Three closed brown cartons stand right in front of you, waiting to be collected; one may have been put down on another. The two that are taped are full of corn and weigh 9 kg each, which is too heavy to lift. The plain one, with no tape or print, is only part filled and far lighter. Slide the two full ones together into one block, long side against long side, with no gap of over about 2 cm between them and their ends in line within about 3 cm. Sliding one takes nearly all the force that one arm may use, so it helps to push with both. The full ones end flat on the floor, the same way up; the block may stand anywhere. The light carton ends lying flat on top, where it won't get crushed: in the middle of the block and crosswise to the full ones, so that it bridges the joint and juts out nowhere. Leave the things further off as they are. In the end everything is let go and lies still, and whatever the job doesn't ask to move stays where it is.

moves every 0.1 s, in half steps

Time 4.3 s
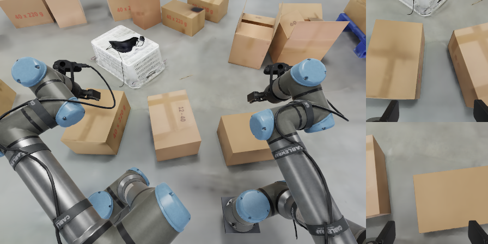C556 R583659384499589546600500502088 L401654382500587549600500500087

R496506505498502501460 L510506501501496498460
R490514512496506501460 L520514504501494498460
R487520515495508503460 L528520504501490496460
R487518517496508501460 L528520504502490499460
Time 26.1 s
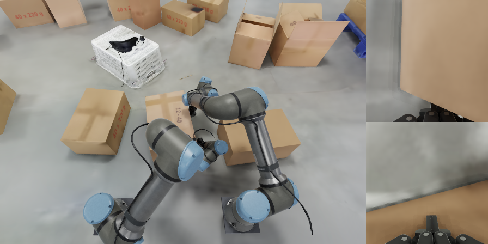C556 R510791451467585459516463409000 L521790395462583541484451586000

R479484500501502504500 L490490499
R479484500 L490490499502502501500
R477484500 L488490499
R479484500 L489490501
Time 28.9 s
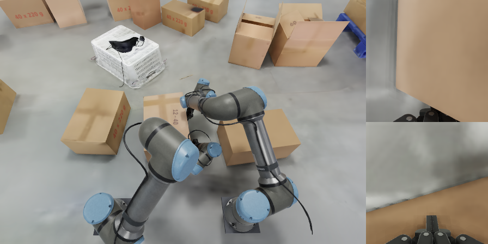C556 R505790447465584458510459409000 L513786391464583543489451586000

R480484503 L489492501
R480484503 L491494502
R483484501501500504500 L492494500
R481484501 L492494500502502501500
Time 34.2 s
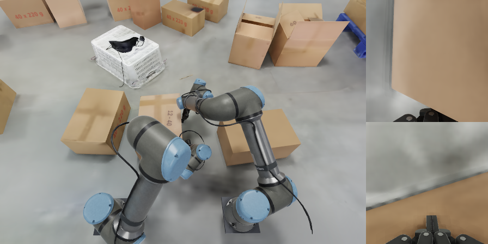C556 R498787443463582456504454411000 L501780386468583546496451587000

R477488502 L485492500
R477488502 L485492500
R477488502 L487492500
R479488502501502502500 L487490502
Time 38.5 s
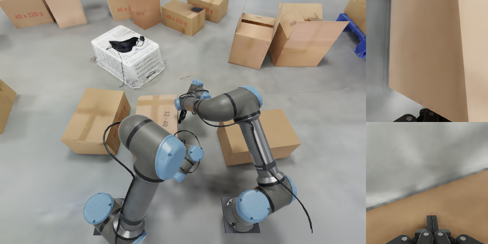C556 R493787441462581455500451413000 L493776384470583547500450587000

R476482505 L487490502
R476484503501500504500 L485490502
R474486503 L485490502
R474486503499502504500 L485492502
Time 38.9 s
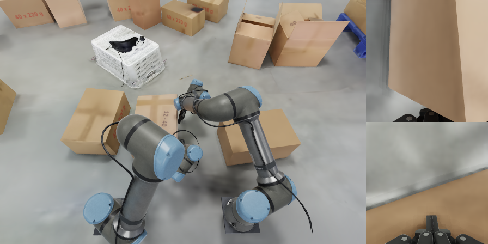C556 R491786441462580454500450413000 L492775384470583547500450587000

R476486503 L487492502499500502500
R476486503 L487492502
R476486503 L485492500
R476486503 L485492502502500501500
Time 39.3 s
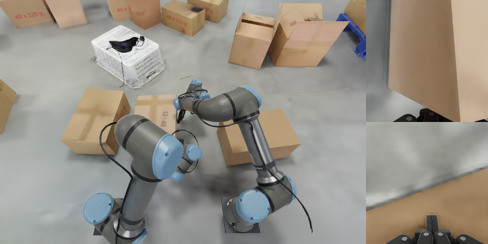C556 R490786441462580454499449414000 L490775384470583547500451587000

R476486503 L485492502
R476486503501500502500 L485492502
R474486505 L487490502
R476488503499500502500 L487490502502502501500
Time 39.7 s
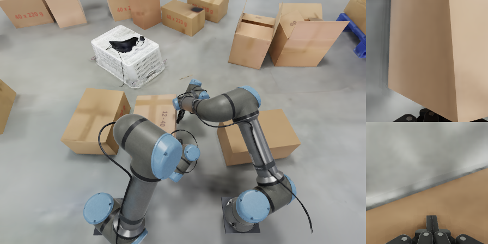C556 R490786441462580454498449414000 L489774384471583547500451587000

R476486503 L487492502
R476486503 L485492502
R474488503 L485492502
R474488503501502504500 L485492502
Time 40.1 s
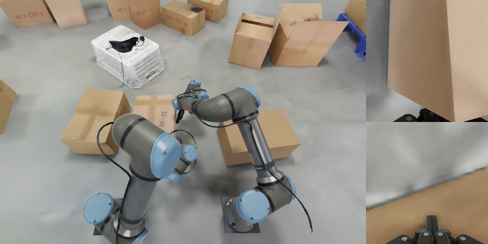C556 R488786441462580453498448414000 L487774384472583548501451587000

R474486505 L485490502
R500500500500500500500 L500500500500500500500
R500500500 L500500500
R508498502 L496496499
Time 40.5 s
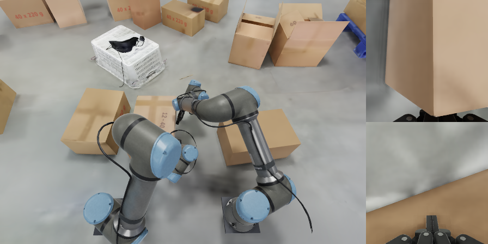C556 R489787440462580452497448415000 L487774383472583548501451587000

R507496504
R508496502
hold
hold
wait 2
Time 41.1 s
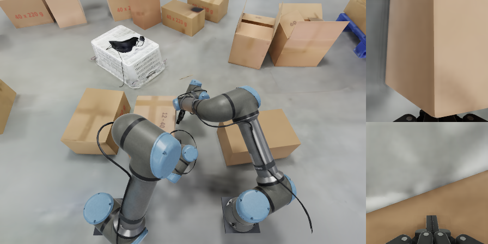C556 R490787440462580453498448415000 L487774383472583548501451587000

hold
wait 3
R502502499 L502502501
R504506499 L506504500
R506506500 L508506500
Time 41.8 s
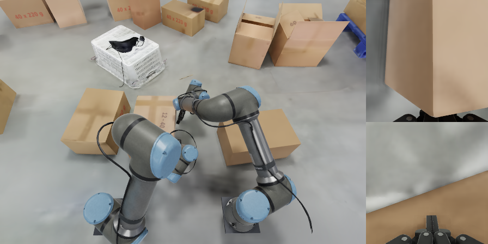C556 R490787440462580453498448415000 L487774383472583548501450587000

R506506502 L509508498
R506506500 L504508499
R507506498 L504506499
R507506498 L506502500
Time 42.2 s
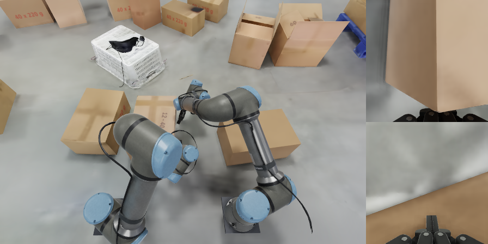C556 R491787440462580453498448414000 L488775383472583548501450587000

R506506500 L508502500
R506504500 L509502498
R506504500 L507502498
R507504498 L507502498
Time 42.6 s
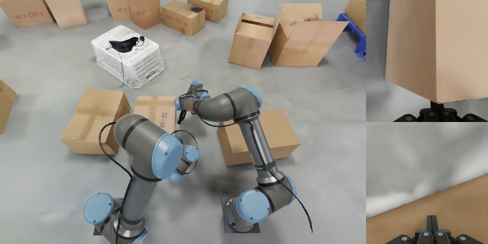C556 R492787440462580453498448414000 L489775383472583548501450587000

R506502500 L506502500
R506502500 L508502500
R506500502 L507502498
R506500500 L507502498
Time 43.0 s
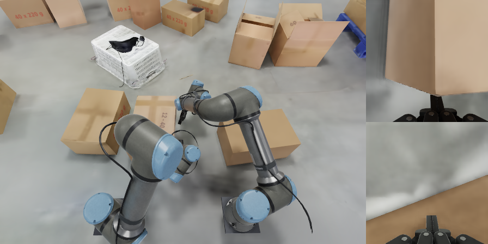C556 R493788440462580453498448414000 L490775383472583548501450587000

R506500500 L507502498
R504500499 L506502500
L504502499
hold
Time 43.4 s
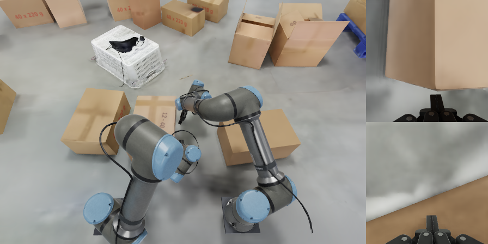C556 R494788440462580453498448414000 L491775383472583548501450587000

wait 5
R497502512 L499510498
R495506524 L495520494
R494508534 L495528494
R495512530501498498500 L493526494
